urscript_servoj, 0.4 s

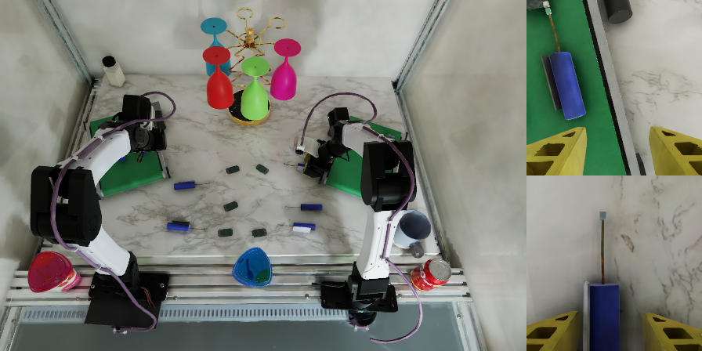R joints 9 120 80 -42 -28 -72, 399 -173 17, 7 49 -87, 99 -14 0, 40. L joints -1 93 63 -30 -5 -11, 398 303 103, 50 6 -86, 17 -98 3, 41. Camera -175 -30 946, 49 0 -87, 4 -100 3
servoj([0.1505, 2.0955, 1.4045, -0.7381, -0.4957, -1.2528]) # right
rq_move(146) # right
servoj([-0.0147, 1.6186, 1.1020, -0.5242, -0.0952, -0.1904]) # left
rq_move(142) # left

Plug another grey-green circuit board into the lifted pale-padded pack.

servoj([0.1499, 2.1294, 1.3741, -0.7345, -0.4965, -1.2734]) # right
rq_move(255) # right
servoj([-0.0884, 1.5234, 0.9608, -0.3286, 0.1412, 0.0637]) # left
rq_move(141) # left
